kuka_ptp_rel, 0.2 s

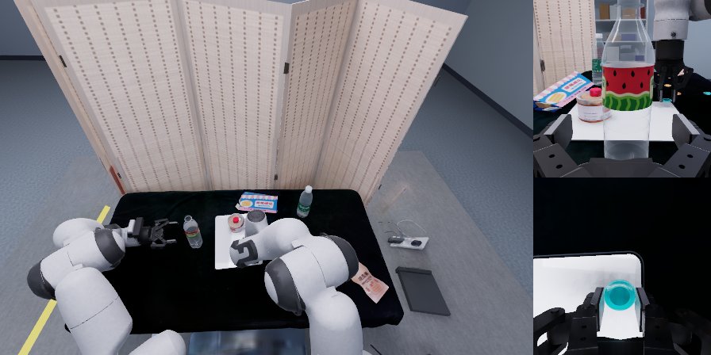R joints 25 26 1 -127 1 152 63, 488 -7 38, -2 1 -100, -99 -12 2, 27. L joints 42 51 -5 -97 -64 80 105, 545 362 122, 20 -98 -3, -98 -20 0, 85. Camera -60 -49 1156, 69 1 -72, 5 -100 4

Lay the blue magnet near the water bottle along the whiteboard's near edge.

R: PTP_REL {A1 0.13, A2 0.77, A3 0.02, A4 0.09, A5 -0.03, A6 0.69, A7 0.18}
R: GRIP(11.8)
L: GRIP(85.0)
